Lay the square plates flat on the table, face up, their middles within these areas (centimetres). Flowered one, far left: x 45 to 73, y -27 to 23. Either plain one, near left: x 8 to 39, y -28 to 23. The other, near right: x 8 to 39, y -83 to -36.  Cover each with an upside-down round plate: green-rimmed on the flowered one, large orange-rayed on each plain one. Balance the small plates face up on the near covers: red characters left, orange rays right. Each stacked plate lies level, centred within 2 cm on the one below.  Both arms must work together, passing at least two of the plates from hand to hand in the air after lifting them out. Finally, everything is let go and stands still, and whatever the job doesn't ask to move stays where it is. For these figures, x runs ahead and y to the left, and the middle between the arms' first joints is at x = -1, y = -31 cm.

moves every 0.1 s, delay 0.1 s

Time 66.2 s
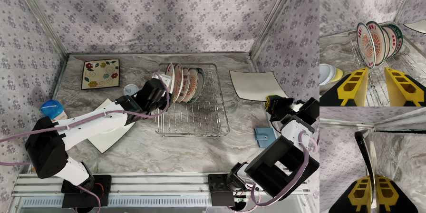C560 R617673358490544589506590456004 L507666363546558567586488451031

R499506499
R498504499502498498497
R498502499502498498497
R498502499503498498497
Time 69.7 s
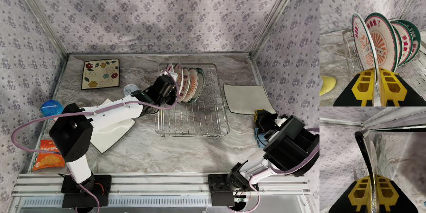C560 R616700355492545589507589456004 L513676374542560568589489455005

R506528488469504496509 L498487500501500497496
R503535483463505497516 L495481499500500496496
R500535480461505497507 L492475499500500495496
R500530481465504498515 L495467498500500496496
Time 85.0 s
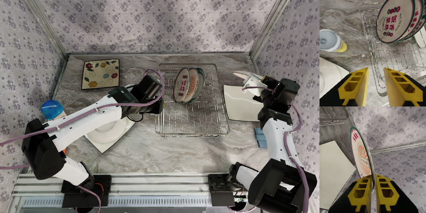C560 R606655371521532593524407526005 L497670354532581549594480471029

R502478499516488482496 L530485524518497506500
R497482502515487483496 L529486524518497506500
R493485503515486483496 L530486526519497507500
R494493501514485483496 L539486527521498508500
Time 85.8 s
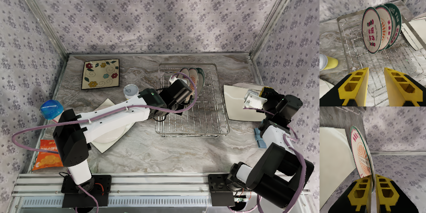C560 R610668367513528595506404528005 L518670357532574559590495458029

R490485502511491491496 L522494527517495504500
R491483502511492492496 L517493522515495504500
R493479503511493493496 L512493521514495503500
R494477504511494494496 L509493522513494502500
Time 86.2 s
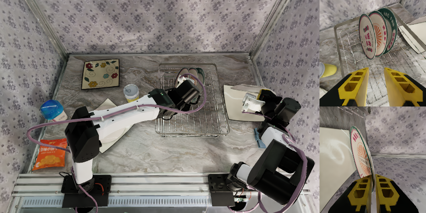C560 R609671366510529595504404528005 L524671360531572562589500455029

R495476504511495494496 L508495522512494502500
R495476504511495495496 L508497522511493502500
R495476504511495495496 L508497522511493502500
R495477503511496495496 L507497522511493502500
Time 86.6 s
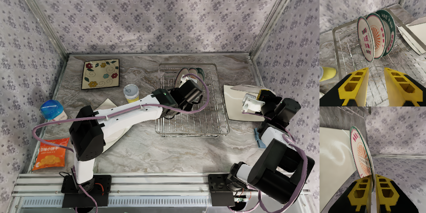C560 R609671367510529595504404528005 L527673361531571563589502454029

R495477503511496495496 L506496520511493502500
R495477503511496495496 L504494519511493501500
R495477503510496495496 L502493518511493501500
R495476504510496495496 L502492517511493501500
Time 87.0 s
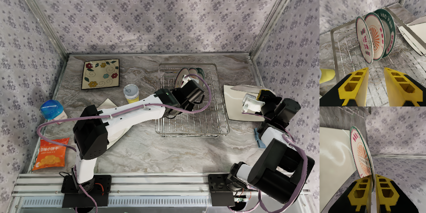C560 R609671366510528595504404528005 L528674362531571563589503454029

R495476504510496495496 L501492516510492501500
R495476504510496495496 L501493516510492501500
R495477503510496495496 L500494514509493501500
R496479503509496496496 L497495511507494501500
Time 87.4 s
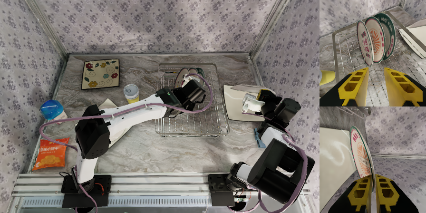C560 R608670367509526596502404526005 L529673364529568567590505456029

R497482502508497496496 L496494508506495501500
R499485501506499497496 L496494506504496501500
R500490500504500498496 L497496503502497501500
R501494500 L498499501
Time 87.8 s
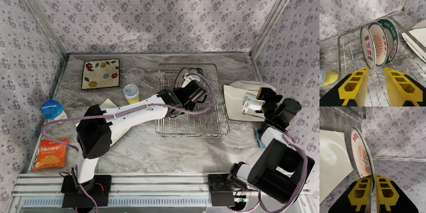C560 R607667367507520598498402520005 L528671367526565572591508460029

R501497499 L498502499
L498505498
L499505498
L499504498
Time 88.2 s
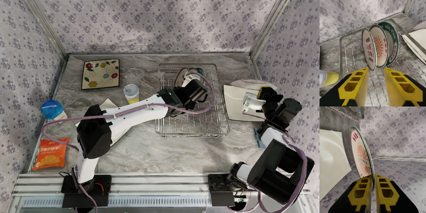C560 R607665367507519598498402519005 L528671367526564572591508460029

L499504498
L498503498
L499502498
L499501498
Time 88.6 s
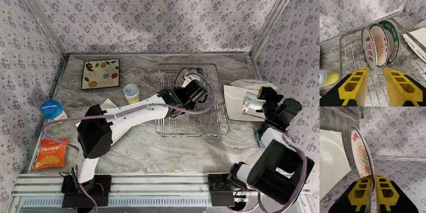C560 R607665367507519598498402519005 L528671367525565572591509460029

hold
hold
hold
hold
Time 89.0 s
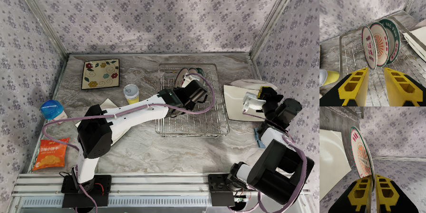C560 R607665367507519598498402519005 L528672367525565572591509460029

R500504503501502499496 L504504506500501498500
R500506505502503497496 L508509513501502497500
R500513506502502497496 L510515519501501497500
R500519506502501498496 L512519523
R501522506 L509517525
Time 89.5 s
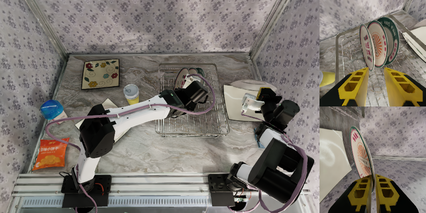C560 R607669367508518598497402518005 L530677368525566571591508460029

R500521504500501499496 L507510526502501498500
R500512505 L507501522503501497500
R500508505 L507497519503502497500
R500507505 L506496514503502498500
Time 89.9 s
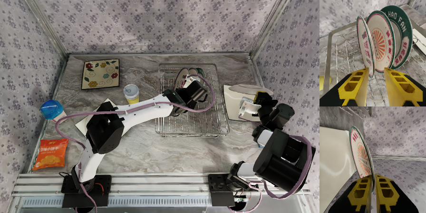C560 R607675367509519598498402519005 L531681372524567570592508460029

R500509504500500499496 L504497511502502498500
R499507504 L503497510502501498500
R499505504 L502497510502501498500
R499505503500500500514 L501496510502501498486
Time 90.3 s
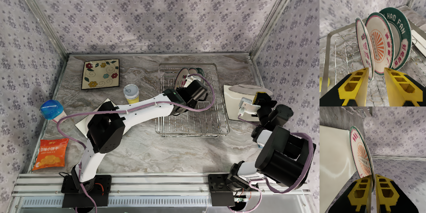C560 R608676367509519598498402519005 L531681373525567570591508460029

R499506503499500500508 L501496511502501498486
R498515498491500501506 L500497509502501499477
R496527492481500504500 L501498506502501499484
R496534486473500504509 L503498502
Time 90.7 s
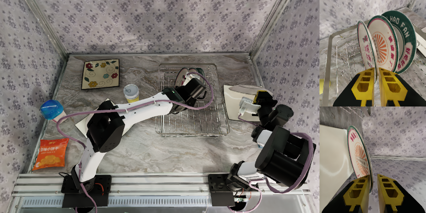C560 R607676367509520598498402521013 L531681375526566571591508460005

R497535483468500504509 L503499501
R499535485467501503523 L502494501501501498500
R500537485466501502518 L502489500500501496496
R499541486466501502526 L500483500500501495496
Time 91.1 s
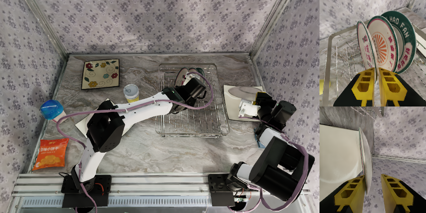C560 R608682364510545589500411545043 L531681375526566571591508460005

R497540488466500502517 L498476500500501494496
R496541490467499502524 L500467496501500495496
R497546491467499503516 L502458494502500496496
R496546490470499503518 L508447487504501496496
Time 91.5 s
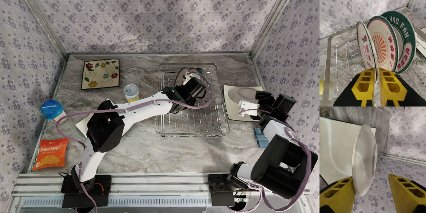C560 R608688364510563577501422563070 L531679375526567570591507459005

R495542490473499503510 L512440483506500497496
R495531491479498502505 L509449482506500498496
R496524493483498501500 L507449479507500499496
R496521494485497501500 L505452478507499500497
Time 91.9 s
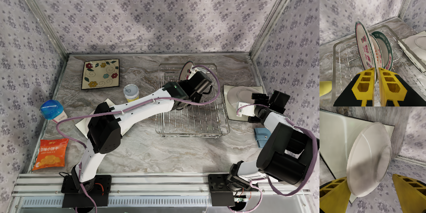C560 R608697363509576565503435576080 L537666371531563571590506456004

R495518495486497501500 L501455482506498500497
R495514494489497502500 L498448483508498500497
R494510492491497502500 L493449482508497501497
R494508492492497502500 L489458485507497502497
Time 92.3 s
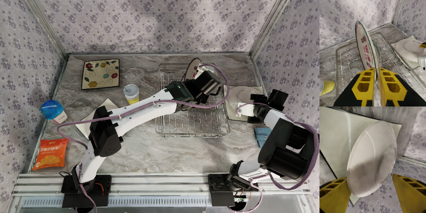C560 R608699363509578562503438578080 L540656366533559573589507454004

R494508490492497502500 L478460482508497506497
R494508488492497502500 L467463478509496511497
R494508487493497502500 L460460476509496513497
R493508485493497502500 L450460474509495513497
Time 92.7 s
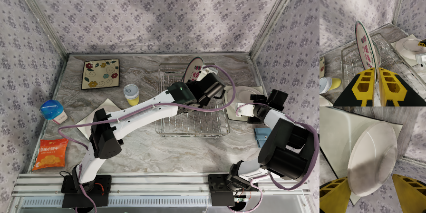C560 R608699363509578561503438579080 L538653361528560575588516454004

R492508483493497502500 L442464475508495514497
R492508480493497502500 L436472476507494516497
R492509480493497503500 L449476484507494512497
R491510478492497504500 L450483484506494512497
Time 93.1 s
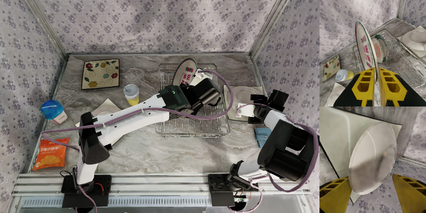C560 R609698362510578562502438578080 L526649355519560578585529457004

R489511477491498504500 L449489482505494513497
R487510475491498505500 L442492478504494515497
R487511477491497505500 L451486483505495511497
R490507477492500507500 L450485484506495510497
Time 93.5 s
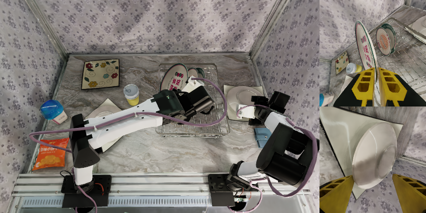C560 R608698359510578561502438579080 L516652350510563577581540457004

R491504477492503509500 L447487484506494511497
R491500476493506511500 L441492481505494513497
R489503479492505511500 L451489484505494510497
R488499480492507513500 L450490485506494510497
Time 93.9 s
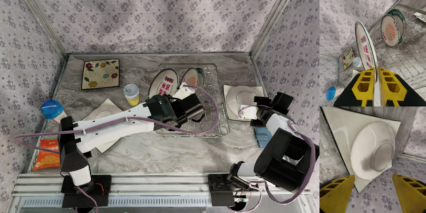C560 R609695357512578561508438578080 L505655346502564577577548458004

R488495481493510514500 L447492485506494511497
R491486482494513515500 L440497483505494514497
R493486486495510512500 L450492487506495511497
R493484490495512512500 L449492488506495512497
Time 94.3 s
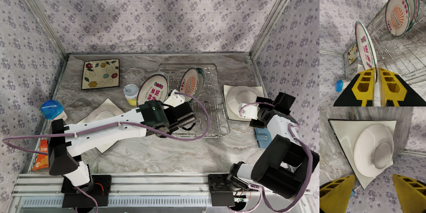C560 R609690355512578561519437576080 L496659342495565576573554459004

R491486490495513513500 L447494488507495513497
R490482491495516513500 L440499485506495515497
R491486491495512511500 L450494489506496512497
R488486494495513511460 L449493490506496513497
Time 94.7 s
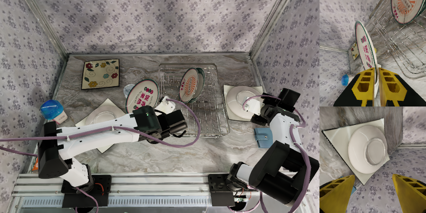C560 R609682356514577563535437569071 L485663339487564575568561460004

R486488495495514512460 L448495491507496514497
R483484498495516512463 L440500490506496517497
R488488495495513510483 L449496492506497514497
R487489496496514510491 L450495494506497515497
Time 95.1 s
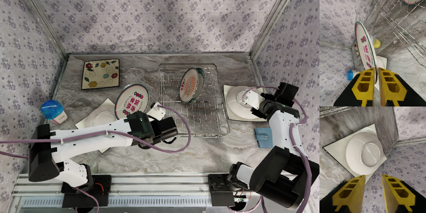C560 R605677359515576564546438563025 L475667336480564574562567460004

R485491496495515511500 L448497495506497516497
R479488499496516512500 L441503494505497519497
R485490497496513509500 L450497495505497516497
R485493496496514509500 L450498497505497517497
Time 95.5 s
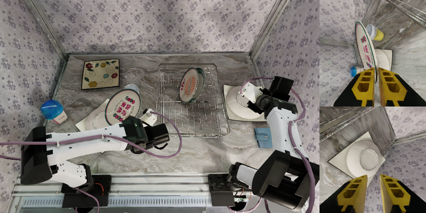C560 R601672363515575564558441556025 L466673334472562573556572459004

R482495496496516510500 L450501498505498518497
R475493499497517511500 L442508497504497521497
R483493497497513509500 L455501499505498517497
R482496496497516510500 L462503500505500516497
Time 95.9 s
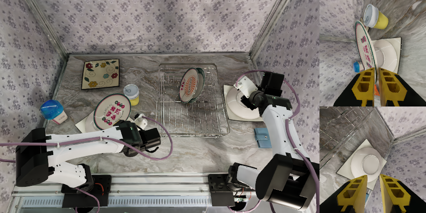C560 R594670365516575565570446546025 L454679333461560570547578459004

R477498496497518511500 L464508501505501517497
R473499497497517511500 L463511501504501518497
R468500496498518512500 L468510501503501517497
R469503495498521513500 L477509503504502516497
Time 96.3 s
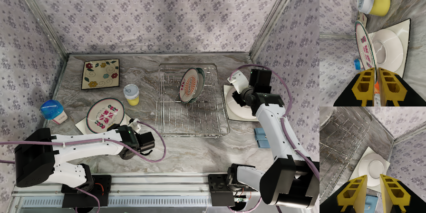C560 R585668367515574566580452536025 L447686332456557569541581458004

R472505493497519511500 L482507503504502515497
R472506492498520511500 L483501502503502514497
R472508491498521511500 L483492501504502512497
R472509491497519510500 L483488501504502511497
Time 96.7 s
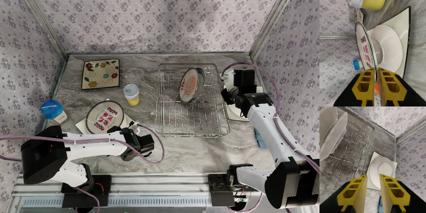C560 R572667368514572568590463522025 L447691332454556569537582458004

R471511488497520510500 L482487500504502511497
R472511487498521510500 L482487500504502512497
R475509487499519508500 L482487500504502512497
R475509486500520508500 L482487500504502512497
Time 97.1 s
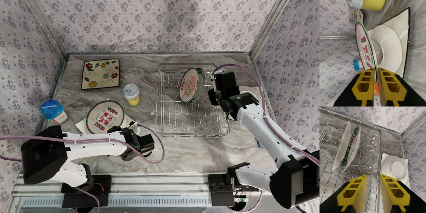C560 R558669366511571569597477507025 L447691333454556569537583458004

R474508486501521509500 L482487500504502512497
R480508487500518506500 L484487500503502511497
R481506488501519507500 L487488500502501509497
R484503490503519507500 L489490500501501507497
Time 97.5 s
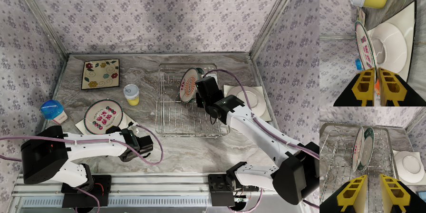C560 R547670364511570571599491493025 L444689333451551571531586460004

R487502491502517505500 L492493499501500504497
R489501494502516505500 L495495498
R493499497503516504500 L498497499
R493499498502514503500
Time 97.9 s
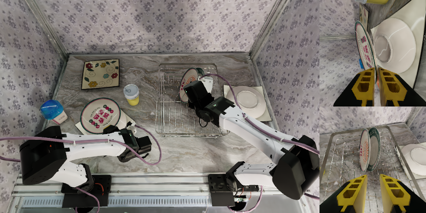C560 R541670363511567573598503482025 L442687333450548572527588460004

R497501497501511500500
R500501500501511499500
R501501502501510499500
R500500504501510499500
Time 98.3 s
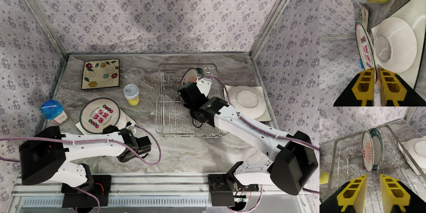C560 R538670363512566574596511474025 L442687333450548572527588460004

R500499504501509499500
R500499506501508498500
R502500507501508497500
R503500506500506496500
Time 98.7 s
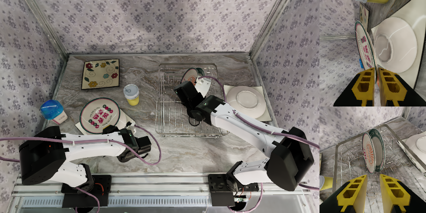C560 R536670365514565575593517468025 L442687333450548572527588460004

R504500503500505495500
R505500501499503494500
R505500501499503493500
R505500500499502493500
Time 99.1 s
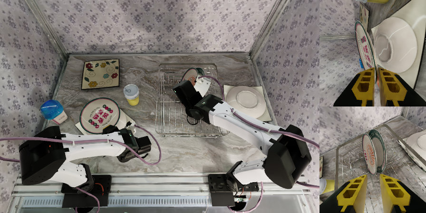C560 R536670365514564575592519466025 L442687333450548572527588460004

R506500500499502493500
R506501499498501493500
R505503497497501494500
R504504496497500495500
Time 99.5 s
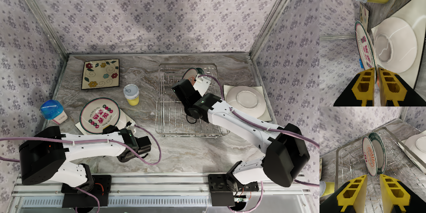C560 R536669367518563576592517464025 L442687333450548572527588460004

R504504496497500496500
R503504496498499497500
R502502498
hold
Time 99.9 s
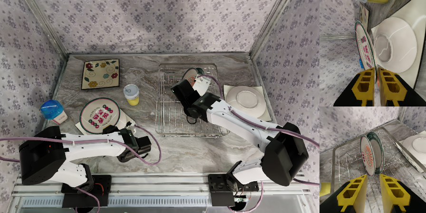C560 R537670366520564574592514464025 L442687333450548572528588460004

hold
R501506509498498500500 L504511505497498498497
R502511518498497501500 L507521509494496497497
R502516524498497502500 L507527509494496499497
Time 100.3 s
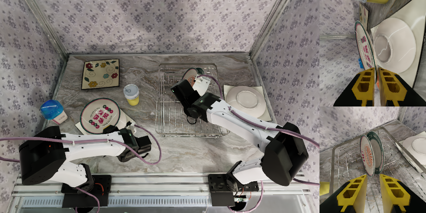C560 R538671366521565573593510465025 L442689334449551570532586461004

R501517528500498504500 L506530506495499501497
R498515524501497505500 L504527502496501503497
R496514521501497505500 L500522500497501503497
R497513516501498504500 L496519498497501505497
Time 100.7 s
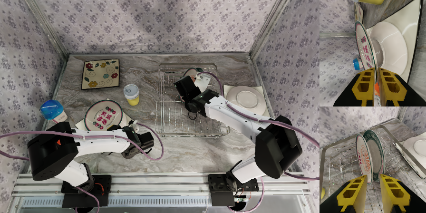C560 R540675373522566572593509464025 L445695335449553568535585460004

R497513513501498504500 L494517497496501506497
R497511509501498504500 L494514497496501506497
R497508506501498504500 L493511497496501506497
R498508504500499504500 L493509497496501507497
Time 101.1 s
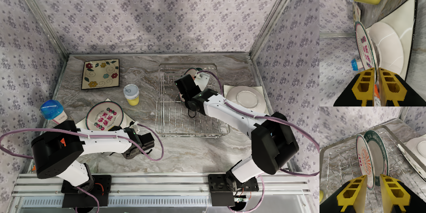C560 R540676375521565573593509464025 L445697335450554568536584460004

R498509503500499504500 L492509497496501507497
R497509503499499504491 L492509497496501507515
R496509503499499504491 L493508497496501507515
R497508503499499503480 L494503491496500506512
